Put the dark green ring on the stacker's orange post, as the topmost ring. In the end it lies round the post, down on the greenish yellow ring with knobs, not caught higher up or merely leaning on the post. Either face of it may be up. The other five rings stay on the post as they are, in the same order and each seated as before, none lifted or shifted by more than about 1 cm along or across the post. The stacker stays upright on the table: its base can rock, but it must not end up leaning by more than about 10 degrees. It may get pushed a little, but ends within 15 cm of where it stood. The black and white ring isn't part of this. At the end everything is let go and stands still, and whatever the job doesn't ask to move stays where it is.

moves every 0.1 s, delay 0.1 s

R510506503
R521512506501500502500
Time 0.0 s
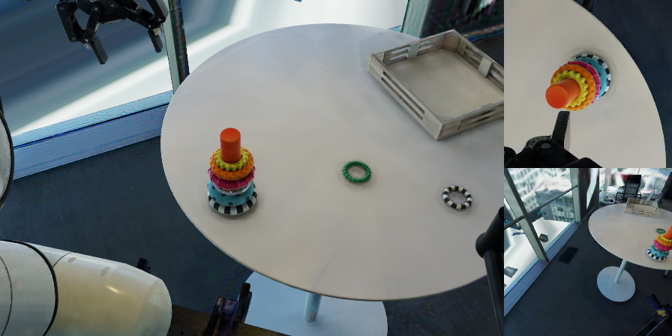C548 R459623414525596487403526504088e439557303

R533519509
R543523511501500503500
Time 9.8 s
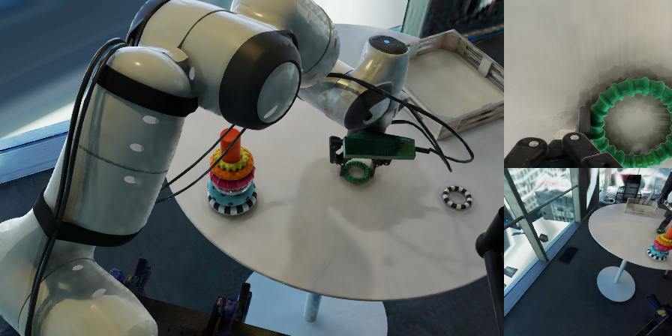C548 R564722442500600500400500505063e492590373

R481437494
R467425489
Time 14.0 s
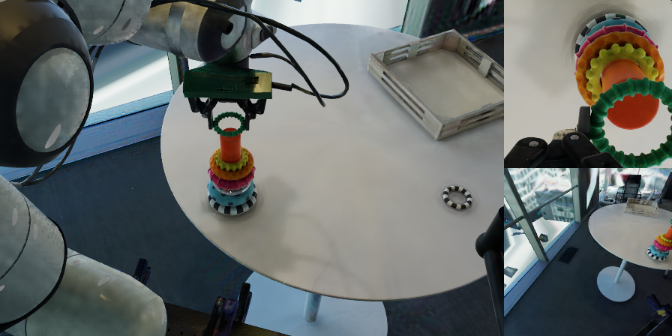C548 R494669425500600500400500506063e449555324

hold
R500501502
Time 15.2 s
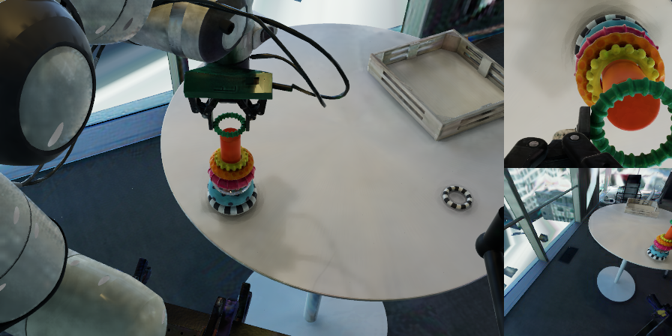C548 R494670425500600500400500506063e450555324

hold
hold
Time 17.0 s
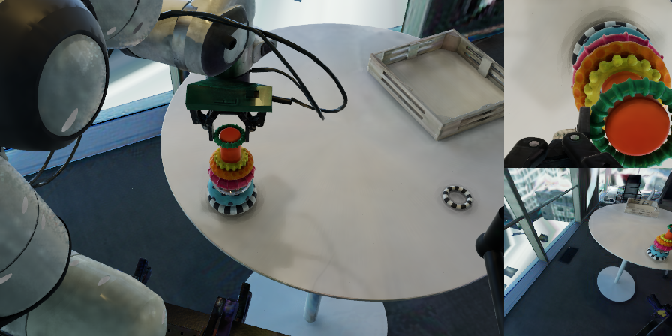C548 R494677425499600498400499506063e451555328

R502512499
R502511499
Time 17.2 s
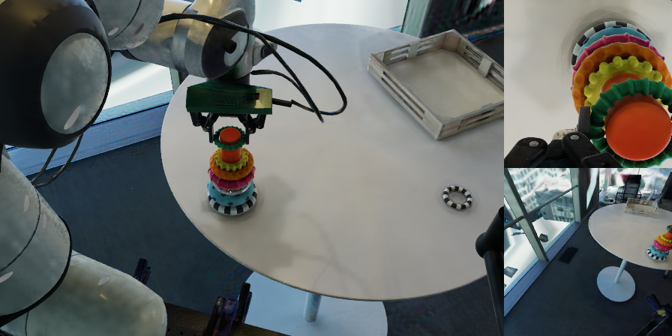C548 R494678425499600498400499506063e452555328

R502512499
R501512499
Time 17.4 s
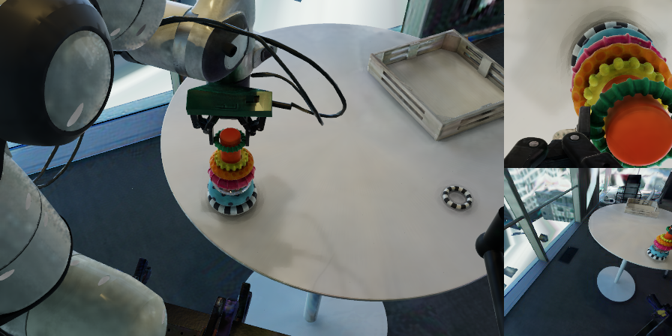C548 R494679425499600498400499506063e452555329

R501511499
R501512499
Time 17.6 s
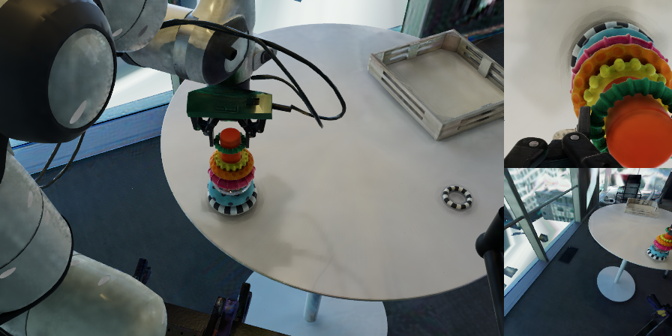C548 R494681425499600498400499506063e452555330

R502512499
R502511499
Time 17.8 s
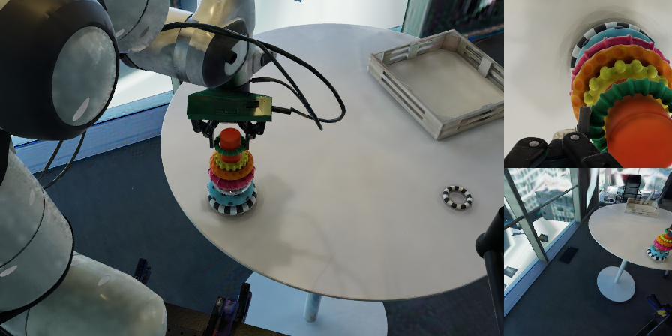C548 R494682425499600498400499506063e453555331

R501511499
R501512499
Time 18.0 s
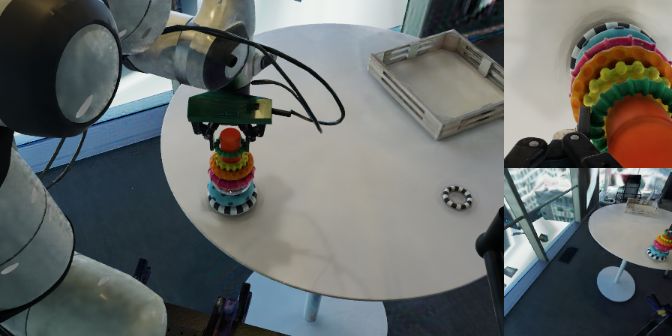C548 R494683425499600498400499506063e453555332

R501511499
R501510499
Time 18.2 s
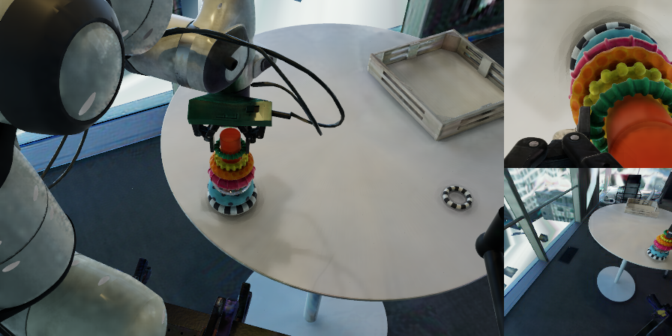C548 R494684425499600498400499506063e453555332

R501510499
R501507499
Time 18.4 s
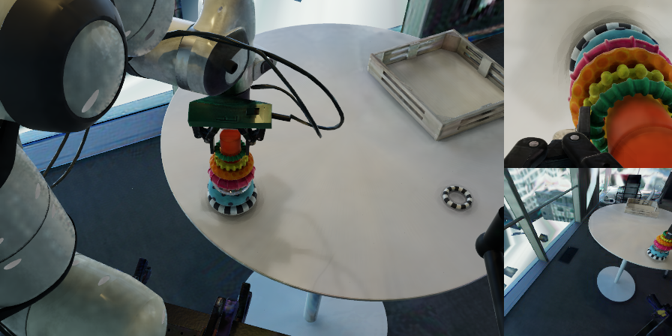C548 R494686425499600498400499506063e454556333

R501505499
R501503499
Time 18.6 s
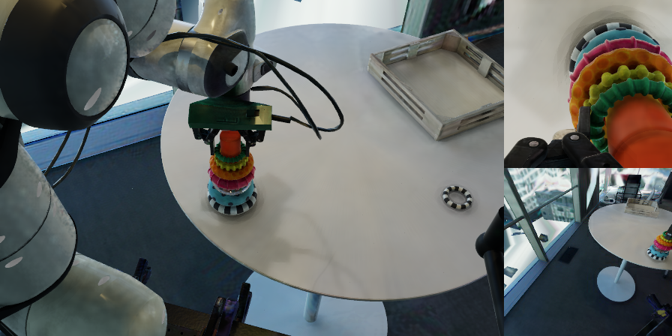C548 R494686425499600498400499506063e454556334

R501503499
R501502499
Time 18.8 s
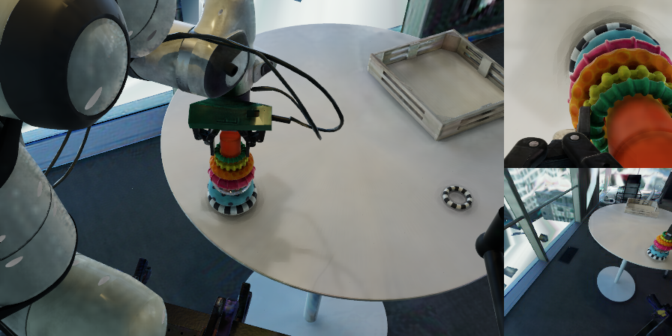C548 R494687425499600498400499506063e454556334

R501502498
R501501498
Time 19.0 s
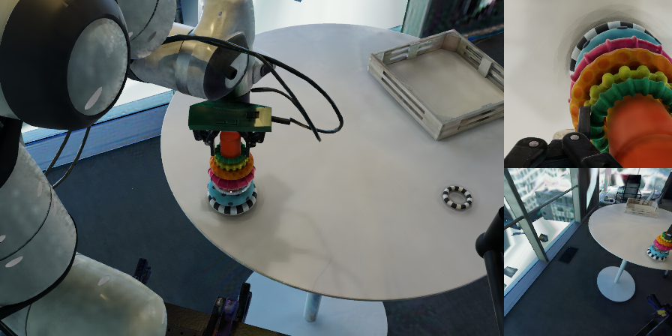C548 R494687425500600499400500506063e454556334

R501499498
R501498498
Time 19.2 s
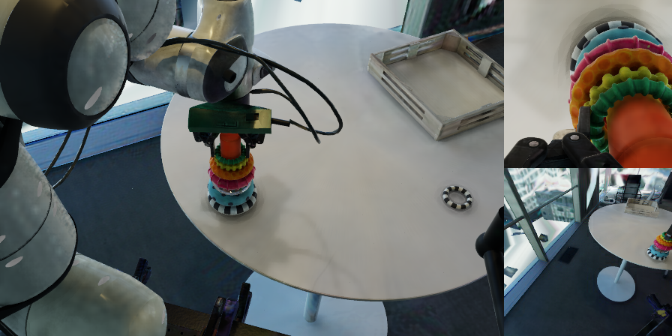C548 R494688425500600500400500505063e454556334

R501498498
R501498498
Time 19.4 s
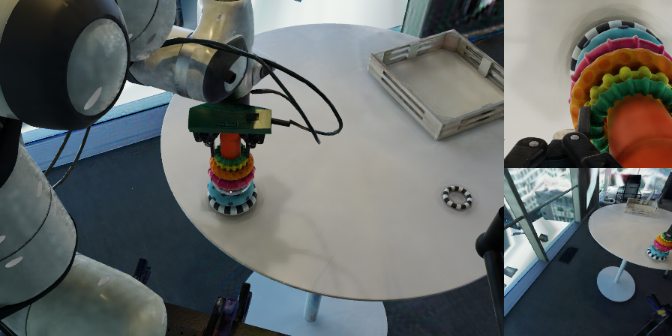C548 R494688425500600500400500506063e454556334

R500498498
hold
hold
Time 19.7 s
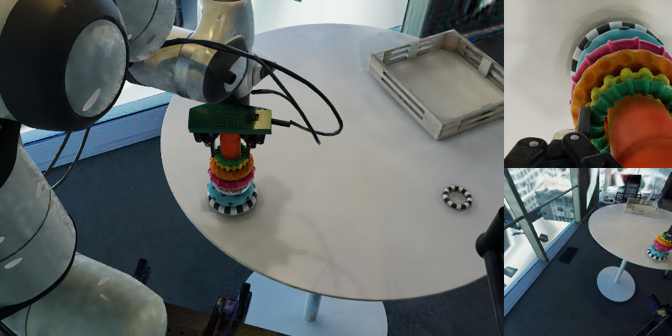C548 R494687424500600500400500506063e454556333

R500499500500500500525
R500500500499500500525
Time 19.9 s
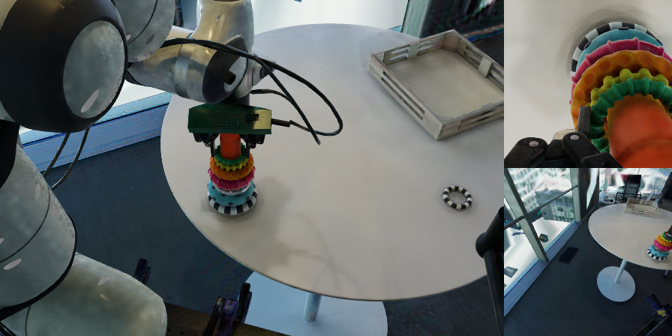C548 R494687424500600500400500506063e454556333

R500500500499500500525
R500501500499500500519
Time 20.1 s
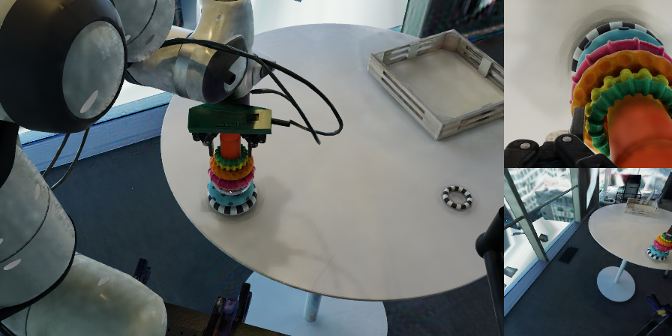C548 R494687424500600500400500505074e454556333

R500501500499500501509
hold
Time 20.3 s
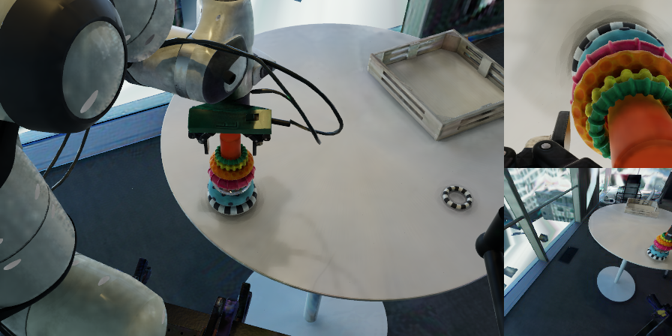C548 R494687424501600500400500505088e454556333

hold
hold
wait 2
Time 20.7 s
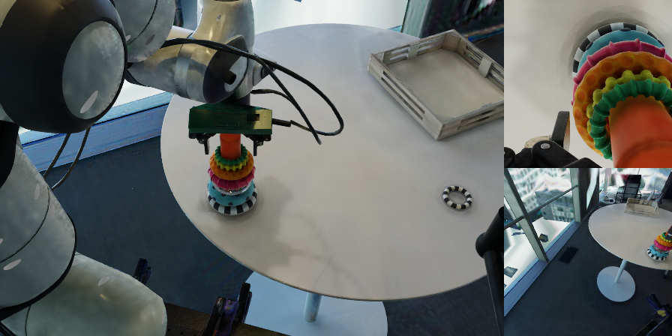C548 R494687424500600500400500505088e454556333

hold
R500500502
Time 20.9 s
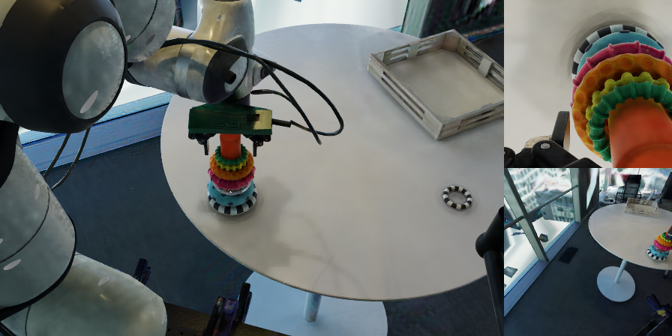C548 R494687424500600500400500505088e454556333

R500492503
R500484503
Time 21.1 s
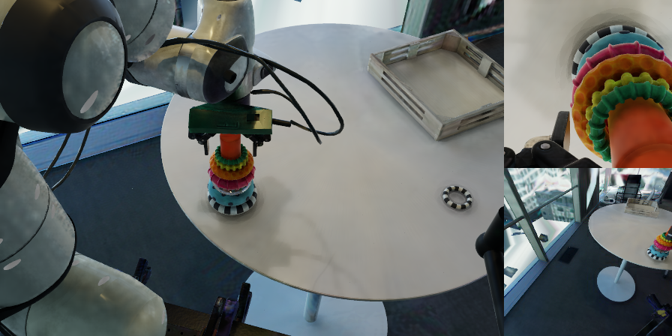C548 R494687424500600499400500505088e454556333

R499470502
R499457501
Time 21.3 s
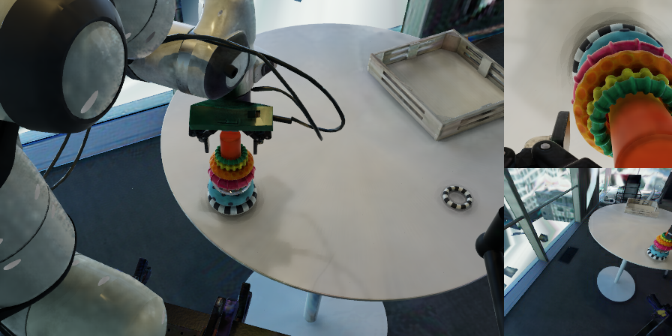C548 R494685424500600499400500505088e454555332

R498446499
R497439498
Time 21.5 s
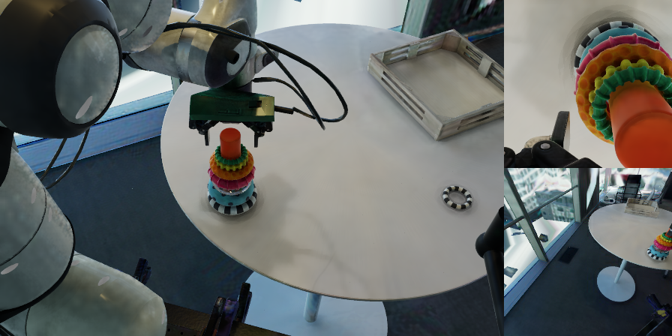C548 R495680425500600498400500505088e453555330

R497445497
R497455497
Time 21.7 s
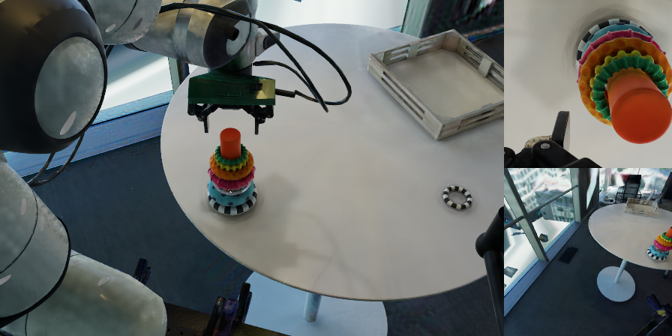C548 R495671425500600498400500505088e451555326

R497473497
R497487498
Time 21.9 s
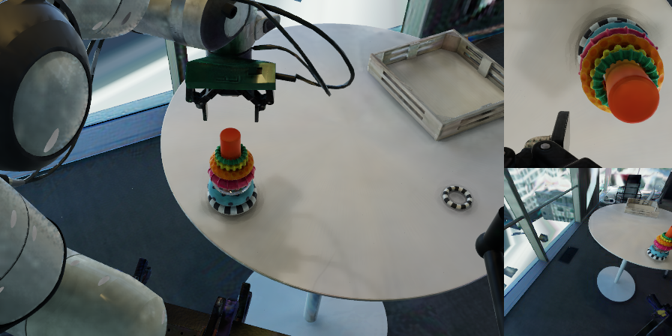C548 R495664425500600499400500505088e449555323

R497496498
R497499499
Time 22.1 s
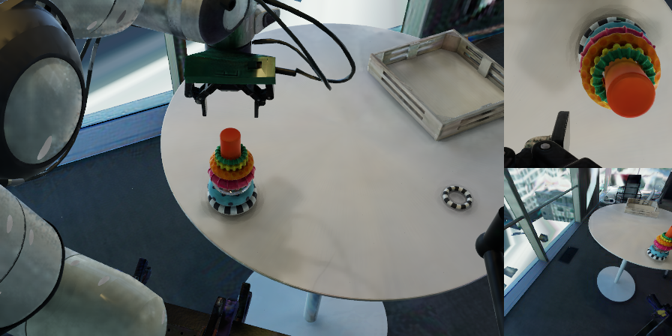C548 R495662425500600499400500505088e449555321

R497499499
R497499499
R497499499
R497499499
R498499499
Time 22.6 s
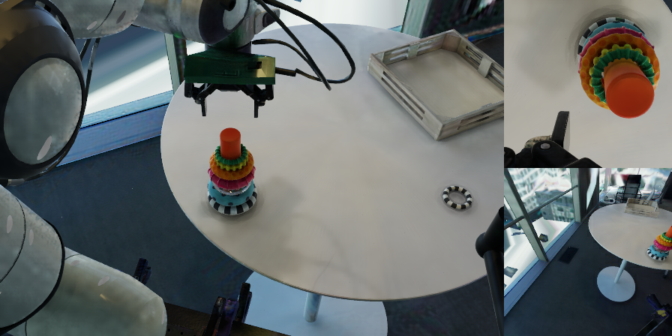C548 R495662425500600499400500505088e449555321

R498499499
hold
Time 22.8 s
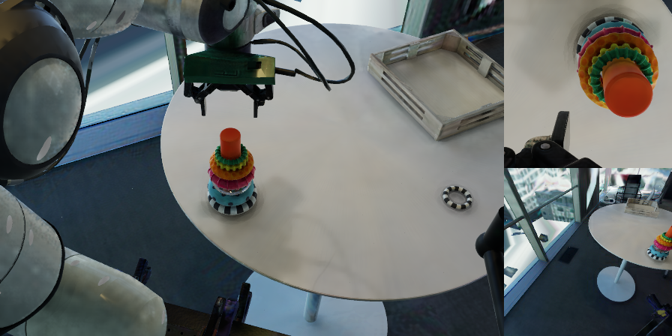C548 R494662425500600499400500505088e448555321

hold
hold
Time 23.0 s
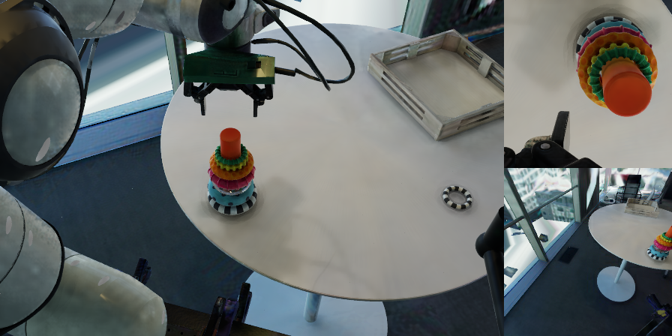C548 R494662425500600499400500505088e448555321

hold
hold
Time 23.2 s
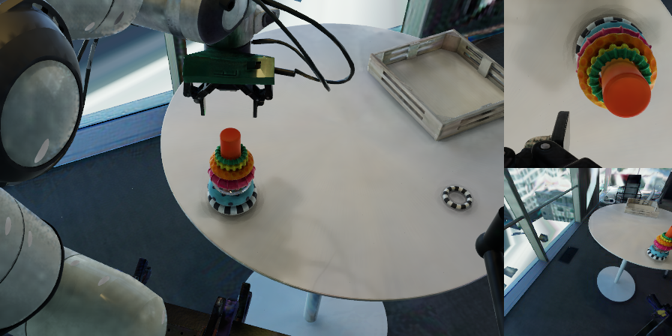C548 R494662424500600499400500505088e448555321

hold
hold
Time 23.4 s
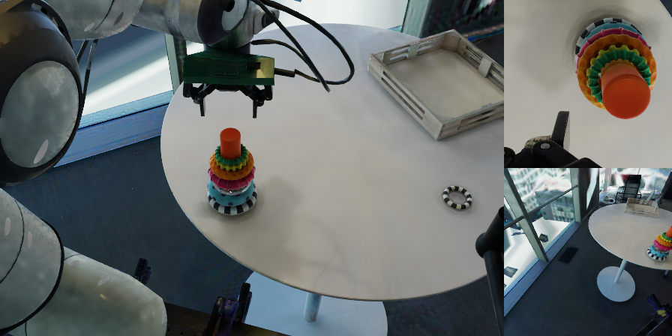C548 R494662424499600499400500505088e448555321

hold
hold
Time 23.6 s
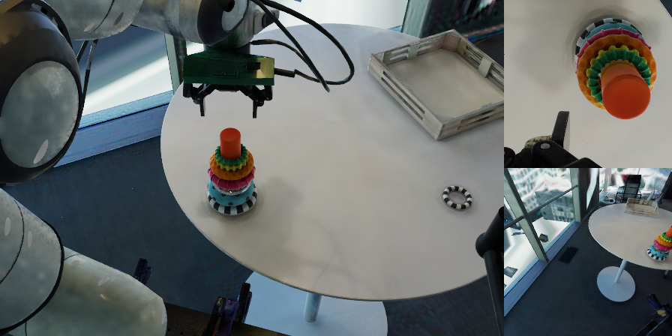C548 R494662424499600499400500505088e448555321

hold
hold
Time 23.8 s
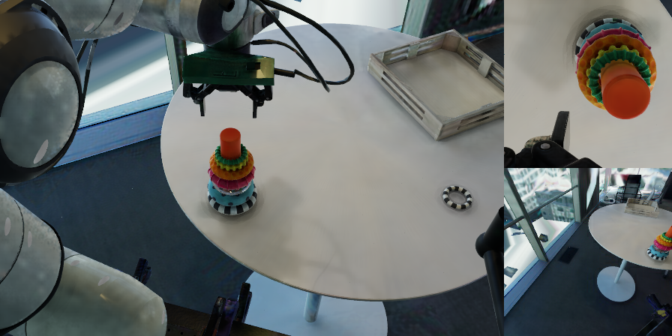C548 R494662424499600499400500505088e448555321

hold
hold
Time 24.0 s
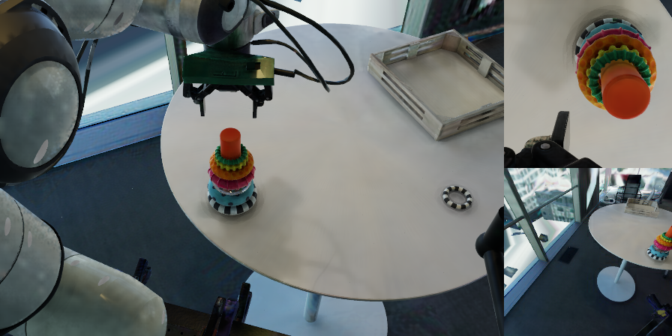C548 R494662424499600499400500505088e448555321

hold
hold
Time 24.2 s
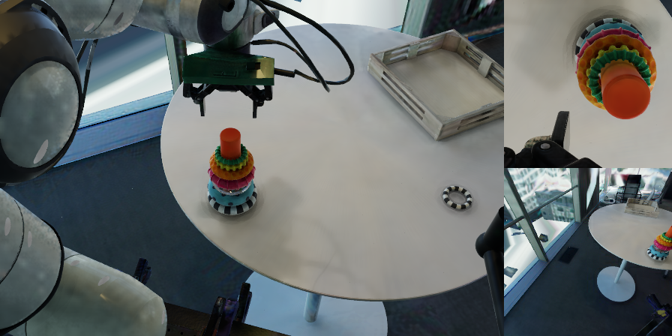C548 R494662424499600499400500505088e448555321

hold
hold
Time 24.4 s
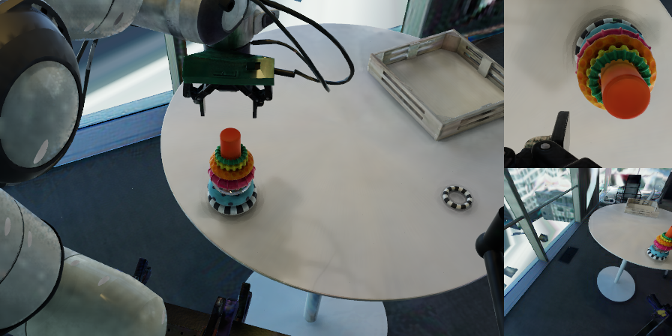C548 R494662424499600499400500505088e448555321

done
